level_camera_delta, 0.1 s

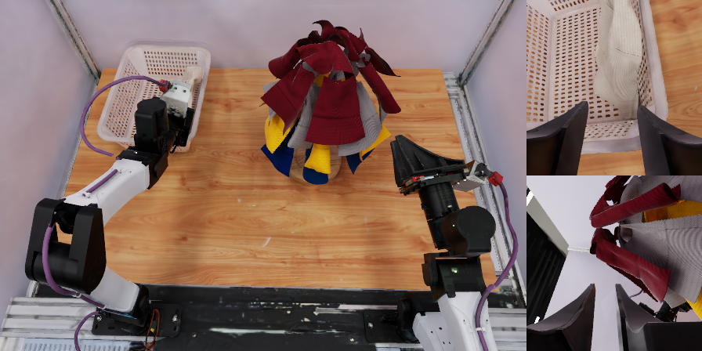R 238 613 413, -19 -26 95, -14 96 23, 19. L -247 804 619, 4 40 91, 94 29 -17, 47. Camera 962, -2 87 50, 100 2 0

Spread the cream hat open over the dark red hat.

R500500500500500500501 L506507510497499489501
